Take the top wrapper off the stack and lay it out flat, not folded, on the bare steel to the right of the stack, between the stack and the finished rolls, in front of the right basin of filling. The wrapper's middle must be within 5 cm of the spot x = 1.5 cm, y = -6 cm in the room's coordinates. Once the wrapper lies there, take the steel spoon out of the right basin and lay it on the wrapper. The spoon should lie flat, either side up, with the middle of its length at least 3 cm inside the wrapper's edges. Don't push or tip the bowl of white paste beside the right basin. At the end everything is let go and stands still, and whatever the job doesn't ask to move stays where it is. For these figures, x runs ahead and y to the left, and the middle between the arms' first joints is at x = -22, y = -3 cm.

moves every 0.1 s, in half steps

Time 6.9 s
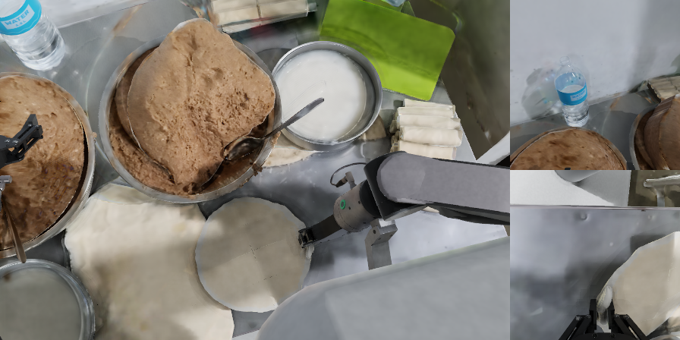C574 R521736283466594491410465474006e617648272 L412677314498559581600499503071e449667194

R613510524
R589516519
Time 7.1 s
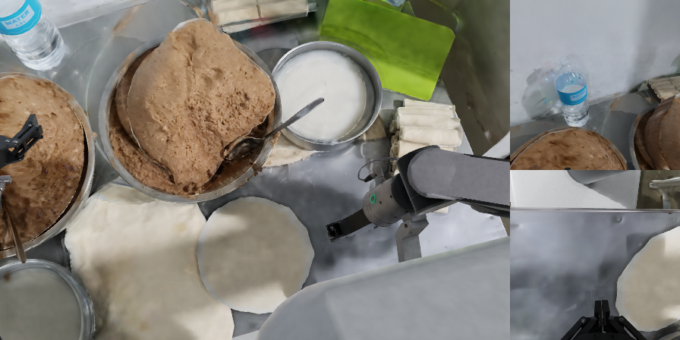C574 R531737285466594491410465474000e623643271 L412677314498559581600499503071e449667194

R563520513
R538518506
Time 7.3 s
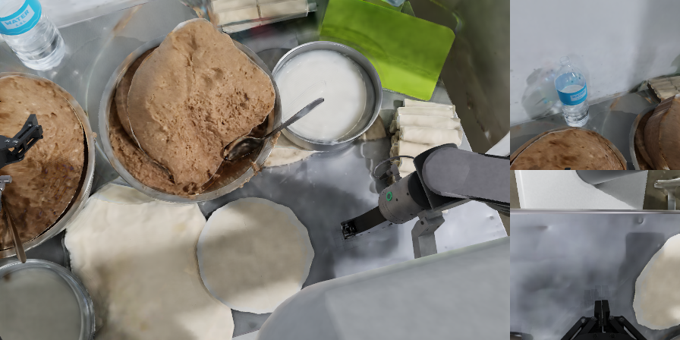C574 R536739287466594491410465474000e626641270 L412677314498559581600499503071e449667194

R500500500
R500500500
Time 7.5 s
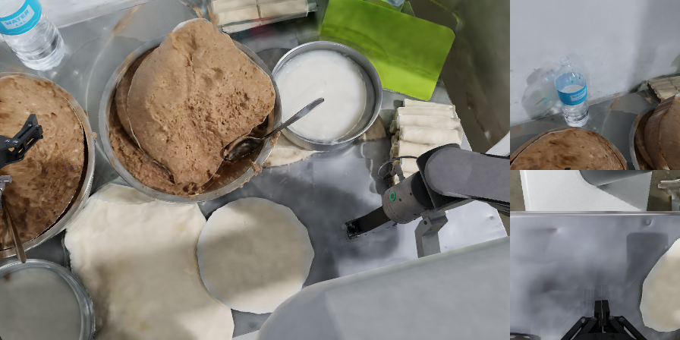C574 R537739286467594491410466475000e626640270 L412677314498559581600499503071e449667194

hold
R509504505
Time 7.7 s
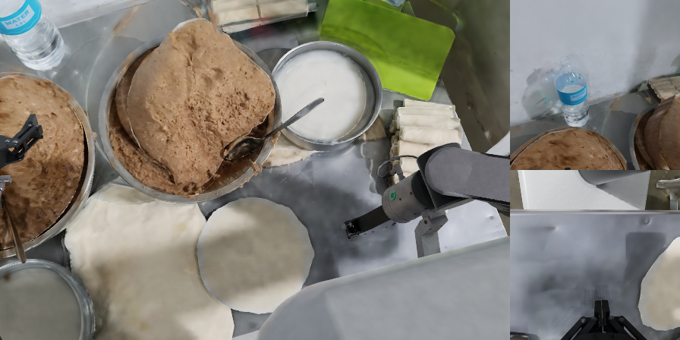C574 R537739287467594491410465474000e626640270 L412677314498559581600499503071e449667194

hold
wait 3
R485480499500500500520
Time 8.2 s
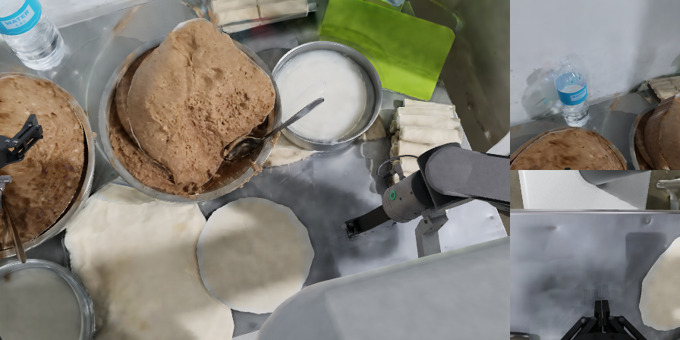C574 R537739287467594491409466475002e626640270 L412677314498559581600499503071e449667194

R473460498500500500520
R455454500501500503522
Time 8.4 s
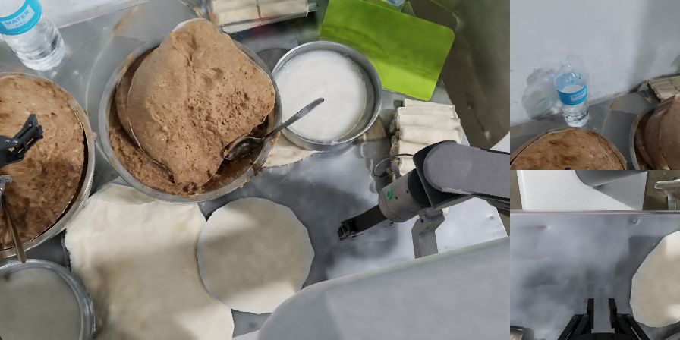C574 R534735286467594490409466475019e625640271 L412677314498559581600499503071e449667194

R450458502501500503510
R446462501502498501508
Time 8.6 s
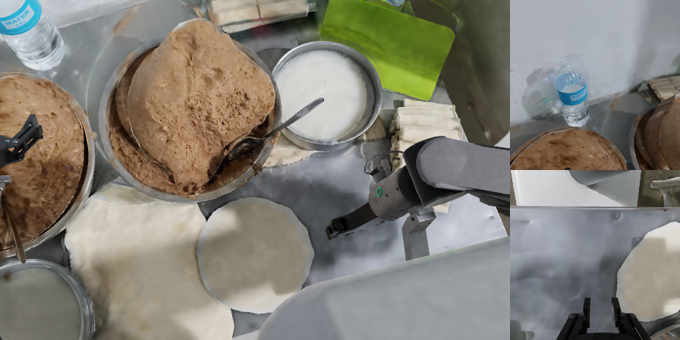C574 R530732286467594490409466475026e623642272 L412677314498559581600499503071e449667194

R445464503502498501505
R463476501
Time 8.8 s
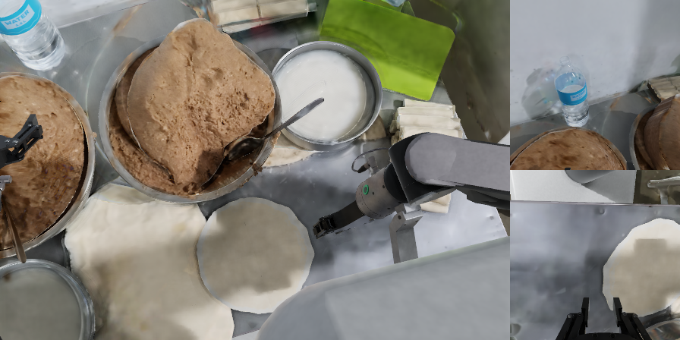C574 R525728286467594490410466474029e621643273 L412677314498559581600499503071e449667194

R484490502
hold
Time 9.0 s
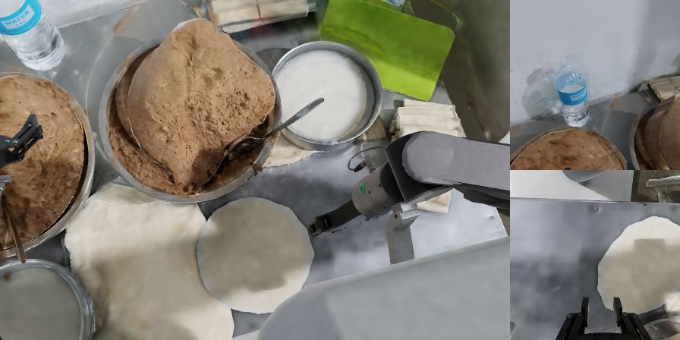C574 R524728286467594491410466474030e620644274 L412677314498559581600499503071e449667194

hold
R490520498504500491500
R480542497505500481500
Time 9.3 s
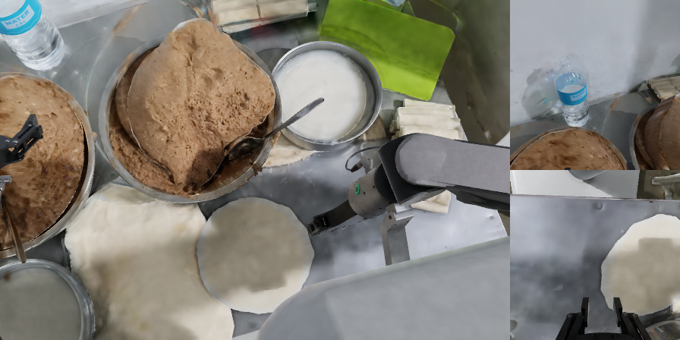C574 R524731287472596493408471474030e617646274 L412677314498559581600499503071e449667194

R470550489504500478500
R469548490506500479500
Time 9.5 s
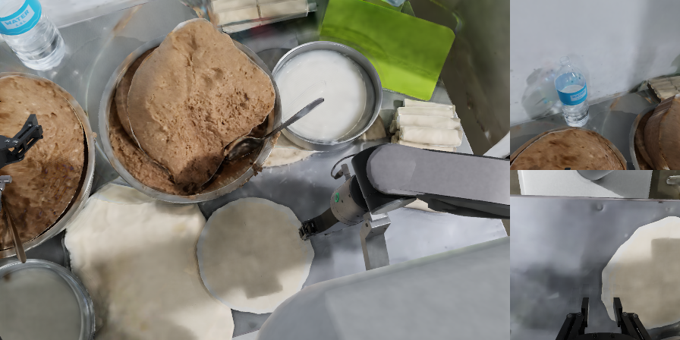C574 R521736286480598495406479474030e611651275 L412677314498559581600499503071e449667194

R478528490502498488500
R488520491
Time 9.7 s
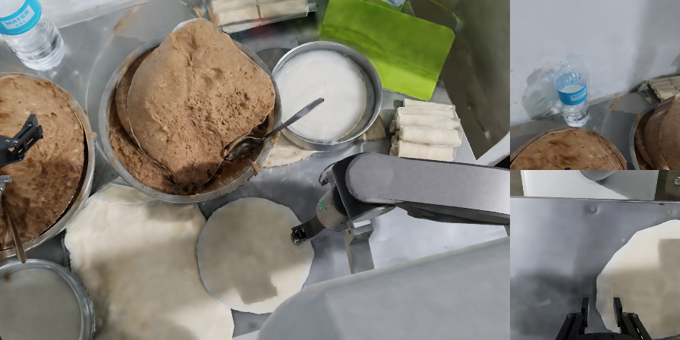C574 R519738285483598495405482473030e607653276 L412677314498559581600499503071e449667194

R498524499e492496510
R501522498500500500486e496494511
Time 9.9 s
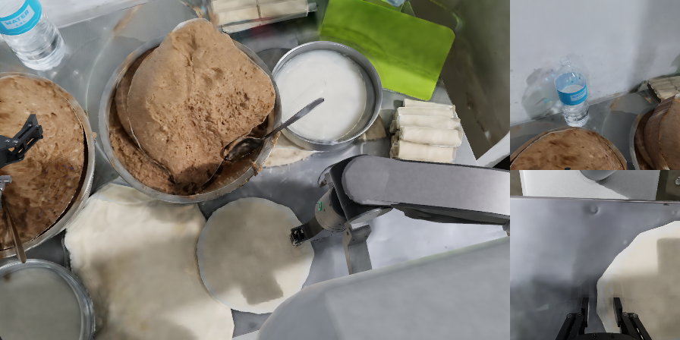C574 R519741285483598495405482473027e606653276 L412677314498559581600499503071e449667194

R502514501500500500486
R502508501500500500482
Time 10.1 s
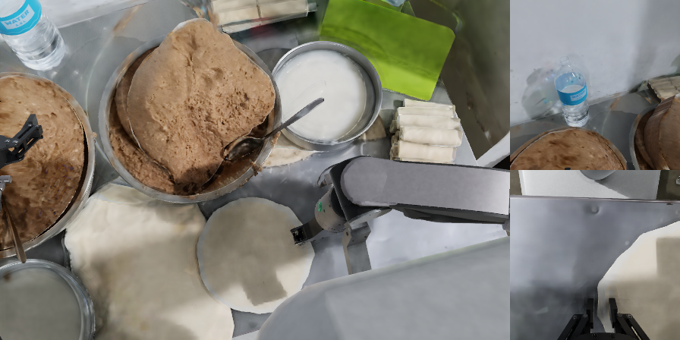C574 R519742285483598495405482473015e606653277 L412677314498559581600499503071e449667194

R502508501500500500490
R499506497500500500488
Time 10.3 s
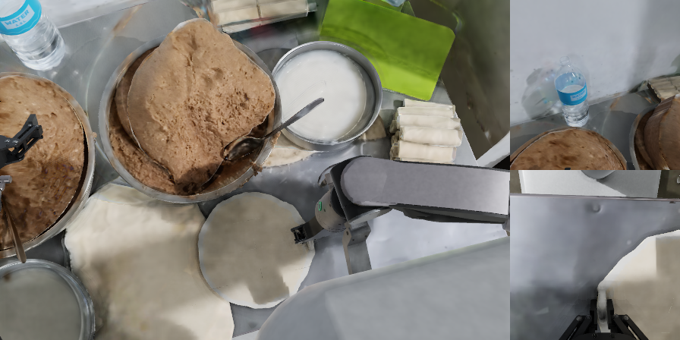C574 R519742286483598495405482473010e606653277 L412677314498559581600499503071e449667194

R499504497500500500490
R501502496500500500492
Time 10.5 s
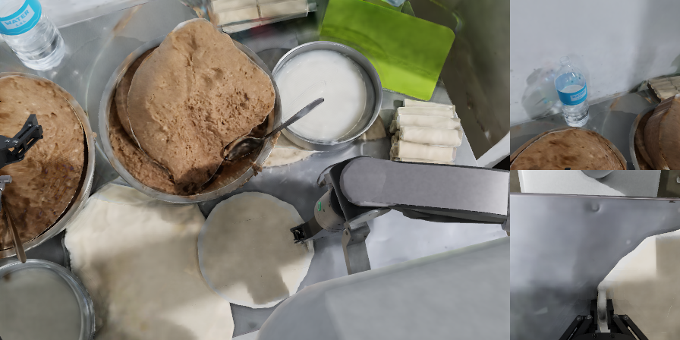C574 R519743286483598496405482473009e605653277 L412677314498559581600499503071e449667194

R501502496500500500492
R501502496500500500492
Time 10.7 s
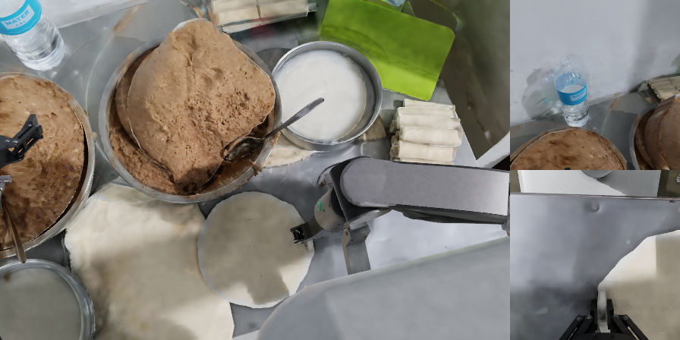C574 R519743286483598496405482473009e606653277 L412677314498559581600499503071e449667194

R503494497
R503484497
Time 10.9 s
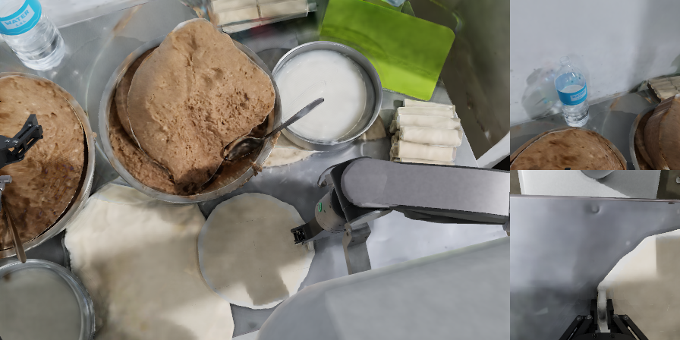C574 R519742285483598495405482473009e606652277 L412677314498559581600499503071e449667194

R508472501e511482517
R510464506e514476518
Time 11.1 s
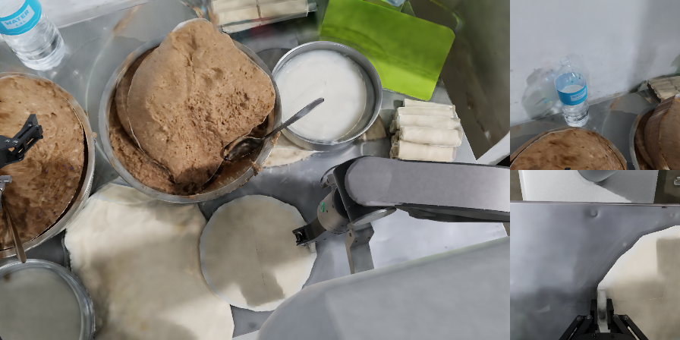C574 R520739285483598495405482474009e607651278 L412677314498559581600499503071e449667194

R511478511
R504492506
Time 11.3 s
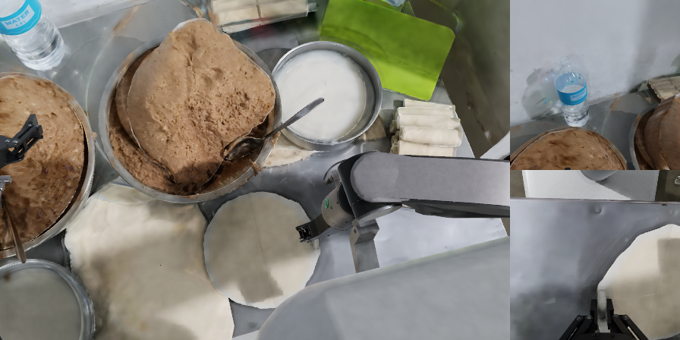C574 R521737285483598495405482473009e608650279 L412677314498559581600499503071e449667194

hold
hold
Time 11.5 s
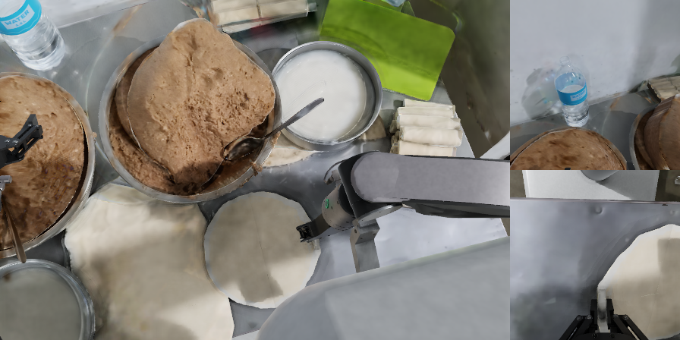C574 R521737285483598495405482473009e609649279 L412677314498559581600499503071e449667194

hold
R510500502
R523500502
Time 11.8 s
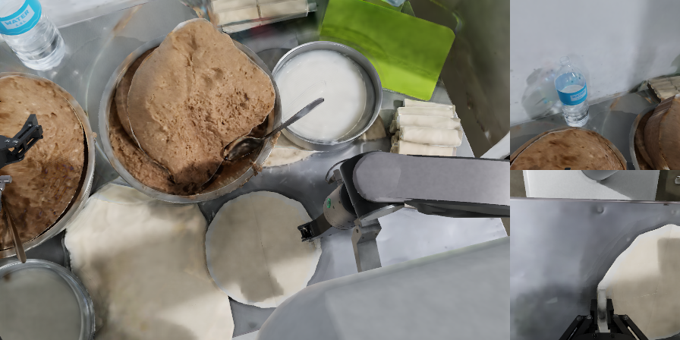C574 R522737286482598496405482473009e610649279 L412677314498559581600499503071e449667194

R549504501
R568506500
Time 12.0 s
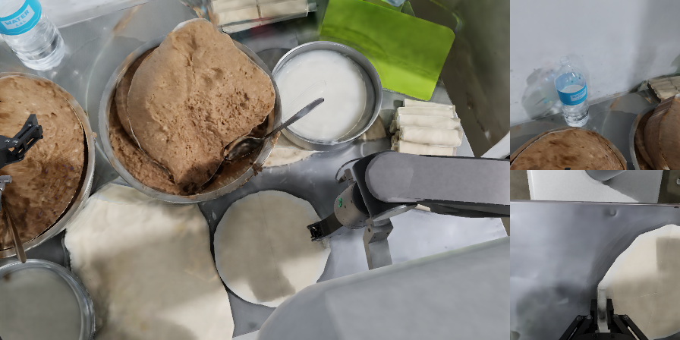C574 R527737286482598496405482473009e614646278 L412677314498559581600499503071e449667194

R571514504
R564520507
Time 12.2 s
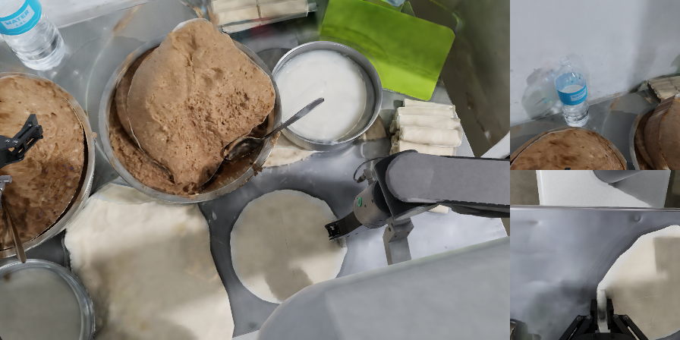C574 R534739287482598496405481473009e618644276 L412677314498559581600499503071e449667194

R547518507
R536516505
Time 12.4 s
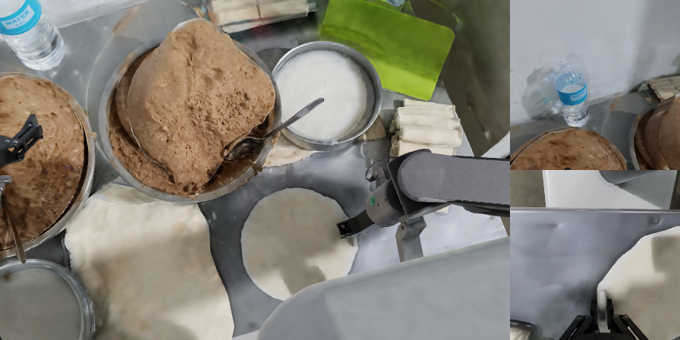C574 R538740287482598496405482473009e620642275 L412677314498559581600499503071e449667194

R516510502
R507510498
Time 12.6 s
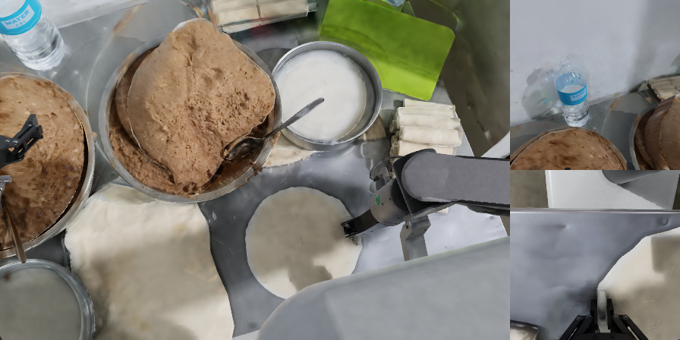C574 R539741288483598496405482473009e621641275 L412677314498559581600499503071e449667194

R501504498498498499514
R499498497498498499509
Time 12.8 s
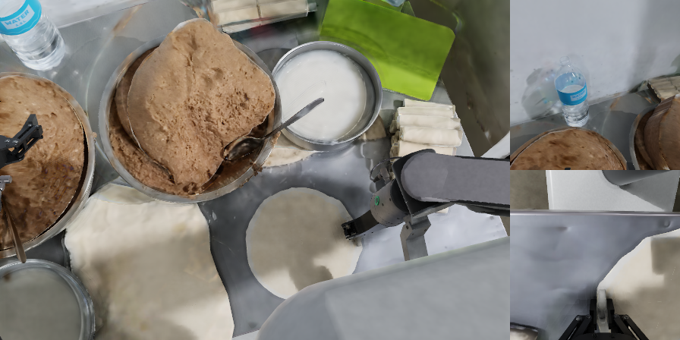C574 R540742287483598495405482473014e621642275 L412677314498559581600499503071e449667194

R500494500500500500515
R497494501500500500508
